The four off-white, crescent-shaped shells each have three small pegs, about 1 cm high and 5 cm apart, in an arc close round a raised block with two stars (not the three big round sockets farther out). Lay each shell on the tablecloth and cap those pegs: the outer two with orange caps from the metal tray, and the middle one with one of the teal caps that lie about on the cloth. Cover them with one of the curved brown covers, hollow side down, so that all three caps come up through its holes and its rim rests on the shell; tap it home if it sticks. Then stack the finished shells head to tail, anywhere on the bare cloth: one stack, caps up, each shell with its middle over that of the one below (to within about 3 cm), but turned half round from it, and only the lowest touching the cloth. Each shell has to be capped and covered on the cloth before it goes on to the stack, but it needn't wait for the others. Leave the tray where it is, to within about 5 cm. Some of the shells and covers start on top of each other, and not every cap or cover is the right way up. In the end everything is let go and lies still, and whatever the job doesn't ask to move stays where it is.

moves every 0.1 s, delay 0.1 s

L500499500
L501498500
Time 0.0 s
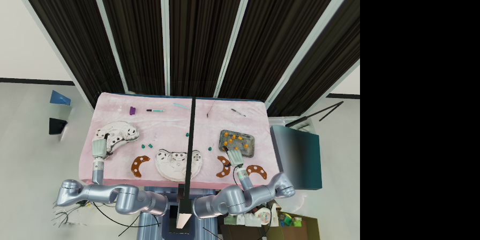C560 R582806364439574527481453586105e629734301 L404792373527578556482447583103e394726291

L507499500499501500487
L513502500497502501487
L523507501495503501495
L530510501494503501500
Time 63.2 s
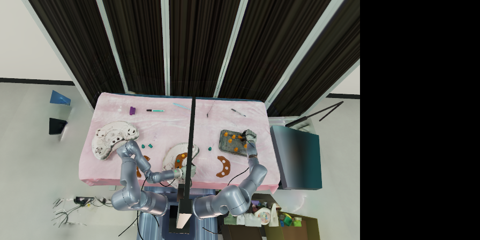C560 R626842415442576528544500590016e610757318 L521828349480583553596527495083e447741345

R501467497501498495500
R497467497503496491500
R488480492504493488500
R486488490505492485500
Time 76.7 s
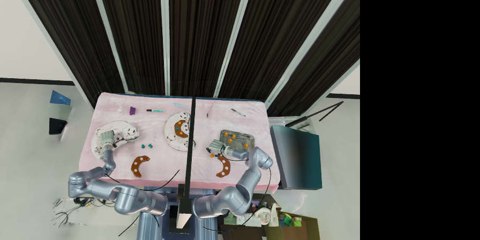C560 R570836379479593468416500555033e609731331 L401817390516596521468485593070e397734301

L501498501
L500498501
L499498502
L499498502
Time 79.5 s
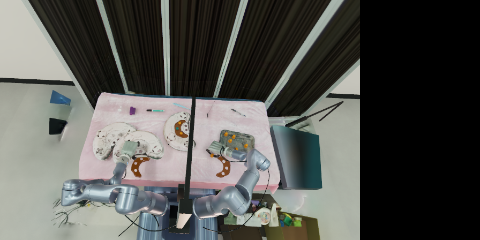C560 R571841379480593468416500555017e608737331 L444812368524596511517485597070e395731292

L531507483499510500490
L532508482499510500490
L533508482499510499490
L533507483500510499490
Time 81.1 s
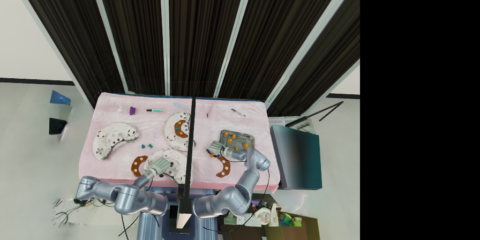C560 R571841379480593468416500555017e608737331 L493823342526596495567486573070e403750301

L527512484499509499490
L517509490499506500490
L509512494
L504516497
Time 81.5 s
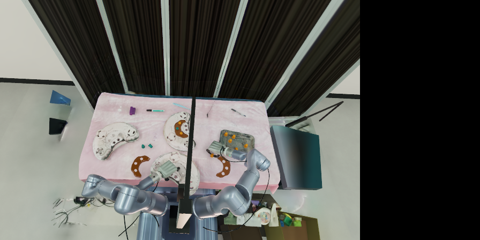C560 R571841379480593468416500555017e608737331 L502827337526596492573486567070e407755304

L504516496
L503510496
L502508497
L501508498
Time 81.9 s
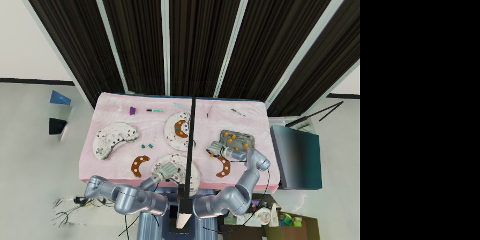C560 R571841379480593468416500555017e608737331 L502832337526596491573486566069e409758304

L502509497
L502508497
L502508497
L501505497
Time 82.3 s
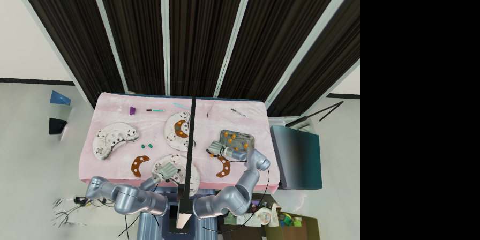C560 R571841379480593468416500555017e608737331 L502835337526596491573486566069e410759303

L501504497
L501505498
L502504497
L502502497
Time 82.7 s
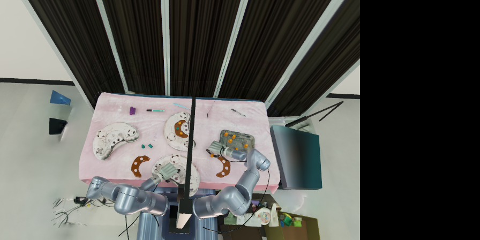C560 R571841379480593468416500555017e608737331 L502836337526596491573486567069e410760303

L501501497
L501501497
L501501497
L501501497
L501501498
L501501498
L501501498
L501501498
L501501498
L501501498
L501501498
L501501498500501500538
L501501498500501500538
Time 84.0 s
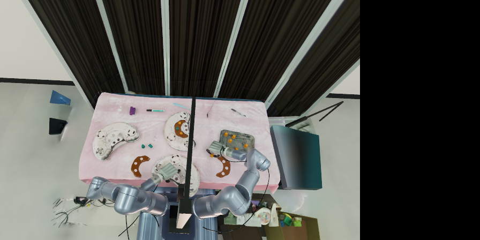C560 R571841379480593468416500555017e608737331 L503836337526596492574486566073e411761303

L500500499500500500522
L499499502500500500506
R498490499 L499499502
R497481499 L499499502
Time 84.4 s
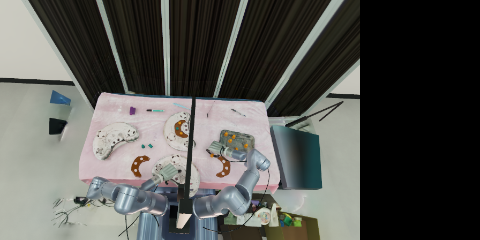C560 R571841378480593468416501554017e608736331 L503837336526596491574487566097e410760303

R486481497500499500500 L499485501
R478487493500498500500 L499472501
R469491488500497501500 L496477503499497499500
R467493488500496501500 L491488505499495500500
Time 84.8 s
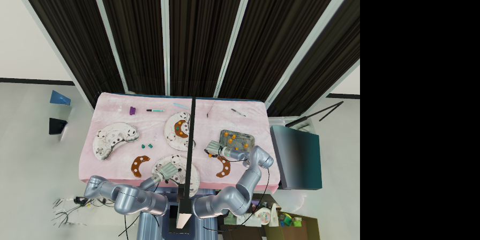C560 R565835376481593468415501552017e609729332 L503830336526596491574486566097e408757303

R465493486499496501500 L482496509499490500460
R466493487500496501500 L476498513498485499460
R465493486499496501500 L470500516497483499483
R465493486499496501500 L470501517497483499500
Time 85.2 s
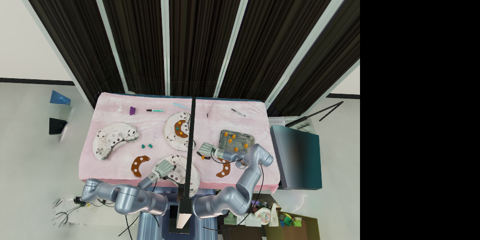C560 R552832371483593467412500547017e608726333 L495828340528596493563487577059e406756299

R465492486499496501500 L469502517498483499500
R466493486499497500500 L470501516498482499500
R465493485499497500500 L468501516497482499500
R464493483498496501500 L470500516497483498500
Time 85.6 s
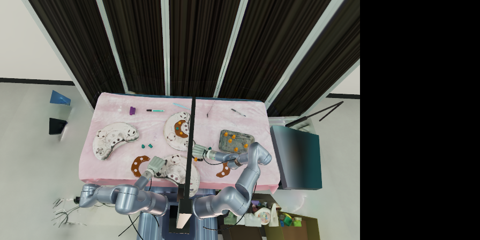C560 R538830366486593467409501541017e606725335 L483828348531595497542489590059e404756293

R464493484499496502500 L470500516497483499500
R464493484499496501500 L470501516497482499500
R464493483498496501500 L470501516497482499500
R464493483498496501500 L470501516498483499500
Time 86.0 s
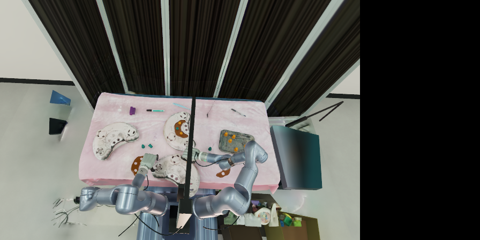C560 R525827361487593466407500536017e601726337 L471828355532595501518493598059e404756290

R465493483499496501500 L471500516498483498500
R464493483499496501500 L471501516497482498500e502503506
R466494483499496501500 L471501516497482499500e503503508
R470495484499497501500 L475500515498485499500
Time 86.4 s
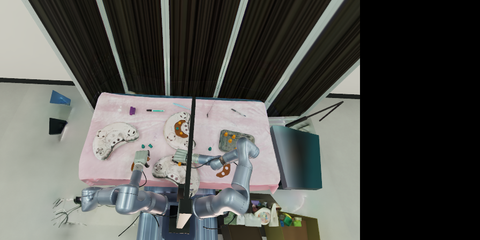C560 R511824355489593465405500530017e592725342 L459829361533594506493496600059e405757290

R479497488499498500500 L483500510499490499500
R485501491499498500500 L486502508499492499500
R487504493 L487503508499492499500
R489505494499498500500 L487503507499492500500
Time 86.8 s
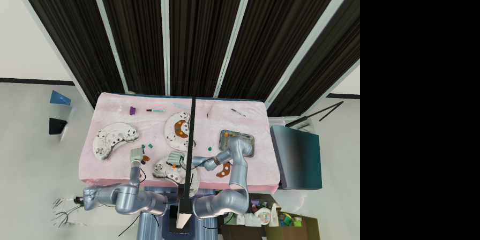C560 R503824351489593464404500527017e584724345 L451829366533594509478499597059e406759292

R493507496 L494503504499496500500
R496508498 L498504502
R498508498 L500504501
R499507498 L501504501
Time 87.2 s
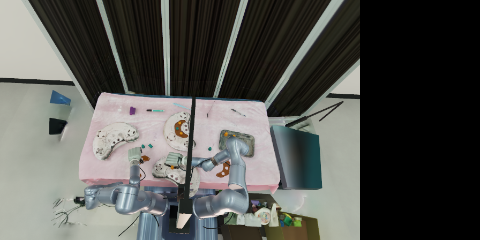C560 R501827351490593464403500526017e582727345 L449830367532594510472500596059e407760293

R499507498 L501504501
R499508498 L500504500
R499507498 L501503500
R500504498e495502501 L501502500
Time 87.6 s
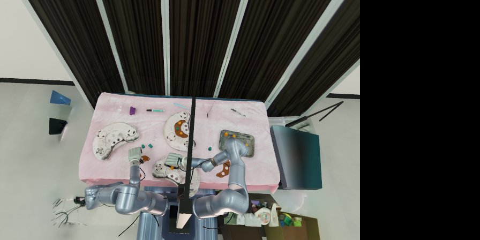C560 R500829351490593464403500526017e582730345 L448832367532594510472499596059e407760292

R500502499
hold
hold
R499500498
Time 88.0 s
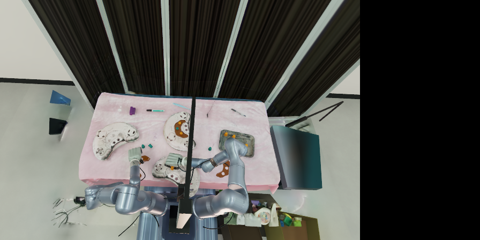C560 R501830350490593464404500526017e581730345 L449832367532594510473499596059e408760292

R499500498
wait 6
R500501500
R500503501
R500504501
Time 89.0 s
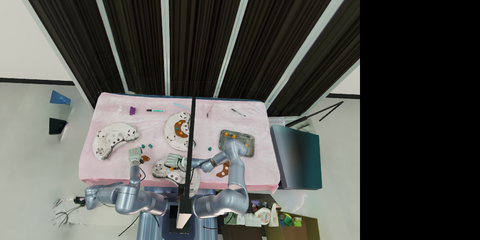C560 R500830350490593463403500526017e581730345 L449832367532594510473500596059e408760292

R501505501
R501505500
R501506501
R500504501
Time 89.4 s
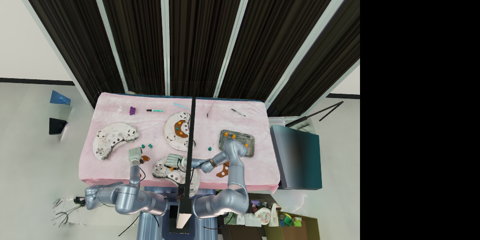C560 R500832350490593464403500526017e581732345 L449832367532594510473500596059e408760292

R501502501
hold
hold
R501502501
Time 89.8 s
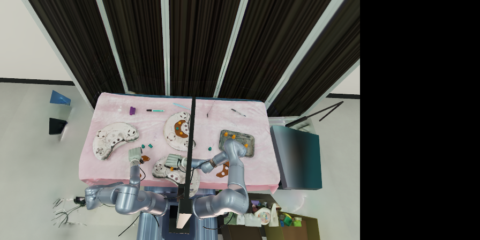C560 R500833350490593463403500526017e581733345 L449832367532594510473500596059e408760292

R501504501
R500502500500500500518
R500501500500500500518
R501489501500501500508
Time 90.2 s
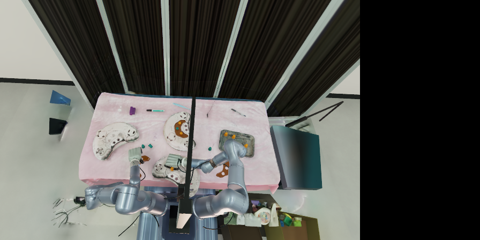C560 R500833350490593463403500526021e581733345 L449832367532594510473500596059e408760292

R502478501
R506479506501504500500
R511487510501507500500
R521496514500512500508
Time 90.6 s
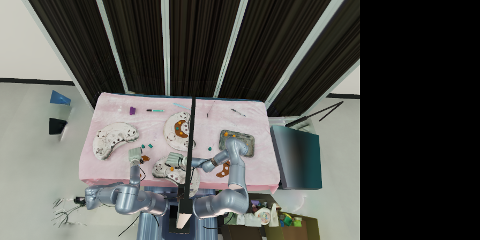C560 R502827351489593464404500530024e582727345 L449832367532594510473500596059e408760292

R527501517500516500508
R530503518499517500505
R528502518499517500500
R529502519500517500500
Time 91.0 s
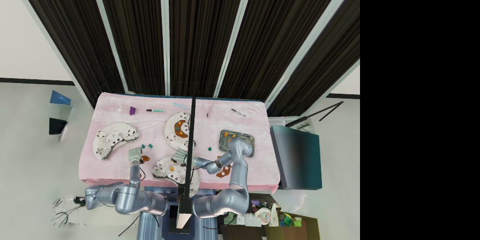C560 R513827358481593467413500549029e586727344 L449832367532594510473500596059e408760292

R529503518500517500500
R530503518500517500500
R529503519500517500500
R529503519500517499500
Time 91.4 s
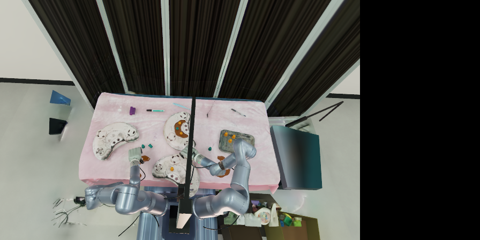C560 R524828365474592472427500568029e591728342 L449832367532594510473500596059e408760292

R529502518500517500500
R529502518500517500500
R528502519500517500500
R528501519500517500500
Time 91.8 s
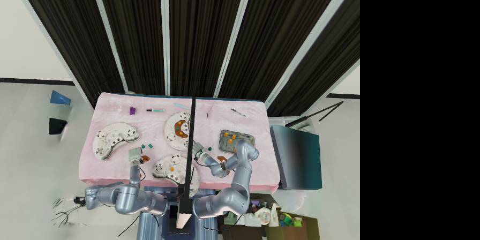C560 R536830372469593479445501584029e594730341 L449832367532594510473500596059e408760292

R529502520501517500500
R529502520501517500500
R528502519500517500500
R528502519500517500500
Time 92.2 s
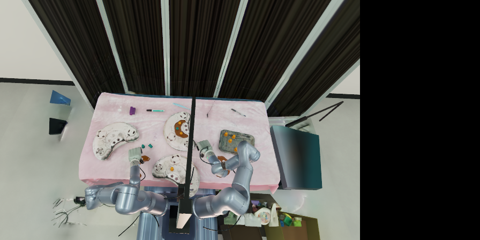C560 R548831380465593487467501594029e596731340 L449832367532594510473500596059e408760293

R528502519500517500500
R527502518500516500500
R523502516500514500500
R517502512501510500500
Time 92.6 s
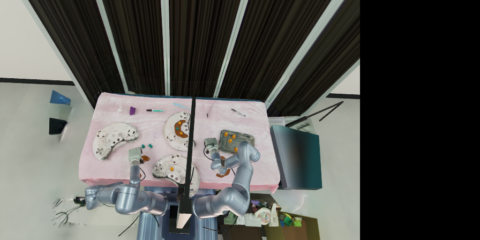C560 R559832387463593495489501599029e596732340 L449832367532594510473500596059e408760293

R513502509501508501500
R511503507500507501500
R510502507500506500500
R508502506500505500500
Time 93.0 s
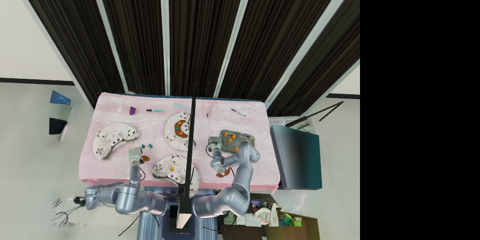C560 R565832390463593500500500600029e596733339 L449832367532594510473500596059e408760293

R505502504500504500500
R502504502
R501506502
R501507502
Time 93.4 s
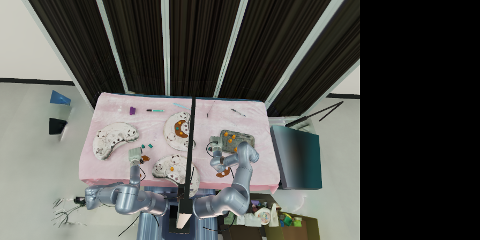C560 R567834392463593501505500600029e596734339 L449832367532594510473500596059e408760293

R501507500
R500504499
hold
hold
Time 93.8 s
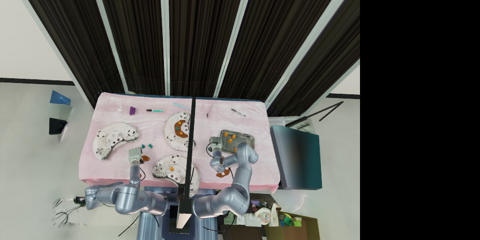C560 R567836392463593501505500600029e596736339 L449832367532594510473500596059e408760293

hold
R501504501
R501508500
R500509499
R499508499
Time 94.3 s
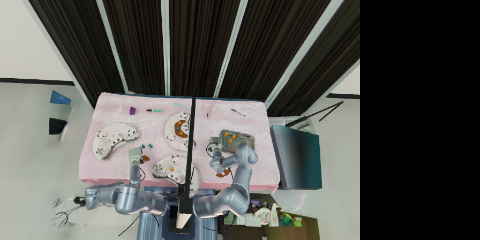C560 R567838392463593502505500600029e595738339 L449832367532594510473500596059e408760293

R500507500
R500508499
R500507499
R500504499500501500477
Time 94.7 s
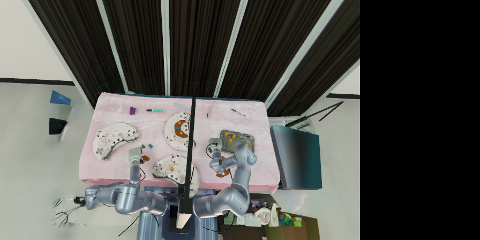C560 R567841392463593502505500600029e595740339 L449832367532594510473500596059e408760293

R500501500500501500477
R501500501500500500492
hold
hold
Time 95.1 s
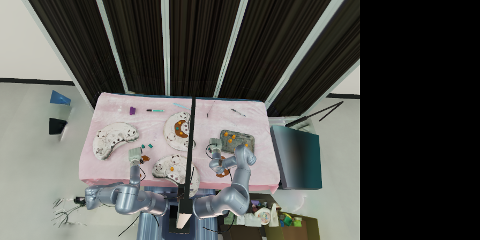C560 R567841392463593502505500600016e595741339 L449832367532594510473500596059e408760293

hold
hold
R499487499
R498474499
R490474495500495500500
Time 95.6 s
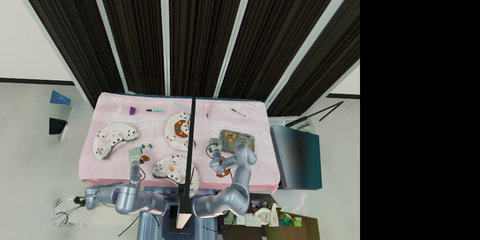C560 R567838391463593501505501600016e595739339 L449832367532594510473500596059e408760293

R484482489500490500500
R476491482500485500500
R473495479500483500500
R471496477500483500500
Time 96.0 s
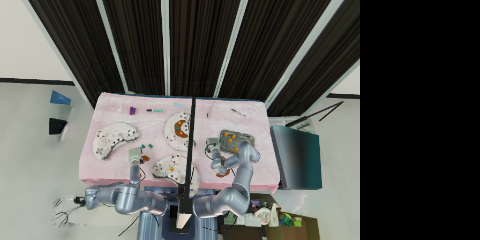C560 R560832386463593496490500599016e597733339 L449832367532594510473500596059e408760293

R471496477499483500500
R471496478499483500500
R471496478500483499500
R471496477500482499500
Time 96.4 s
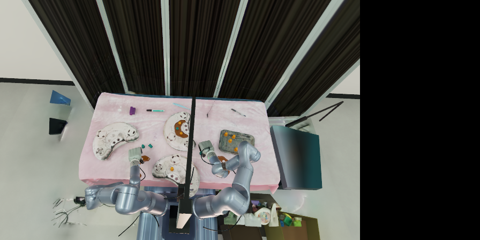C560 R548830377466593487467501594016e596731340 L449832367532594510473500596059e408760293

R470496476500482500500
R471496477500483500500
R471496477499483500500
R470497476499482500500
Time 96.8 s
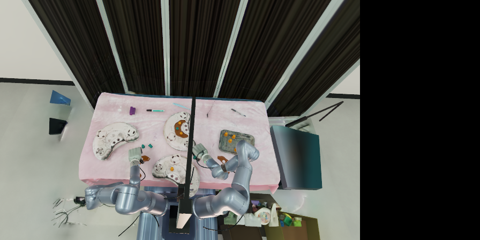C560 R537829369470593479445501583016e594730341 L449832367532594510473500596059e408760293

R471496477500482500500
R471496477500483500500
R471496476499483500500
R472497477499483499500
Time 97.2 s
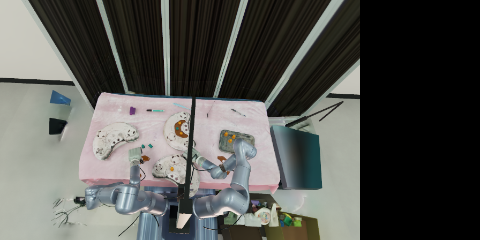C560 R525827360476593472426502568016e590728343 L449832367532594510473500596059e408760293

R477497480500485499500
R481498484500489500500
R484500487500491500500
R486501489500492500500
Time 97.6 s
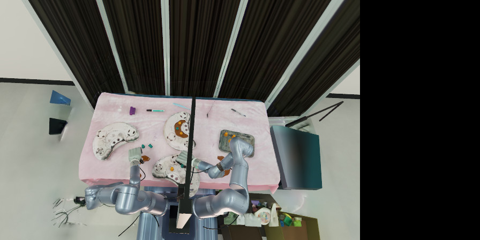C560 R517827353483593468415503553016e586726344 L449832367532594510473500596059e408760293

R489500492500494500500
R491500494500495500500
R494503497
R497505498
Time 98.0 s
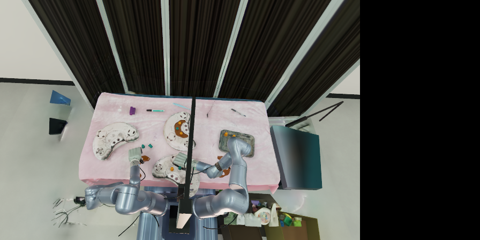C560 R513827350486593467411503546016e584726345 L449832367532594510473500596059e408760293

R498507498
R499507499
R499507499
R499504499
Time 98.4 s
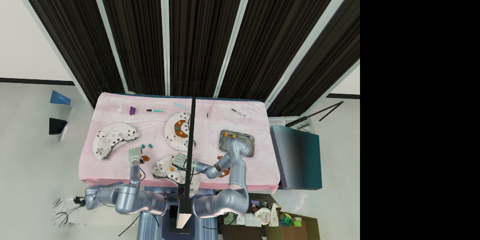C560 R512829350486593467411503546016e583729345 L449832367532594510473500596059e408760293

R500502498
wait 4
R500501500
R501502500
R501504501
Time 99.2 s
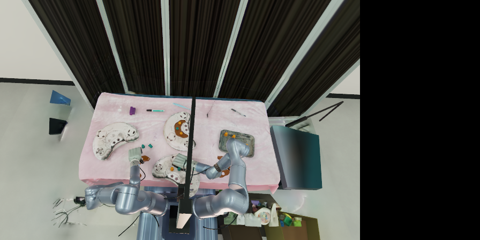C560 R512830350486593467411503546016e583730345 L449832367532594510473500596059e408760293

R500505500
R500505499
R500506499
R500504500
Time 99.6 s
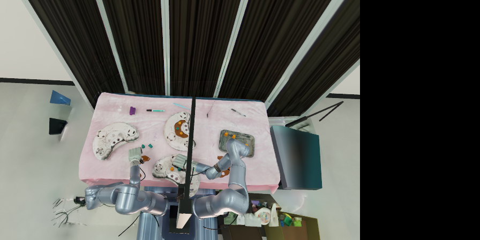C560 R512832350486593467411503546016e583731344 L449832367532594510473500596059e408760293

hold
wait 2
R500501500
R500503500
R500502500500500500519
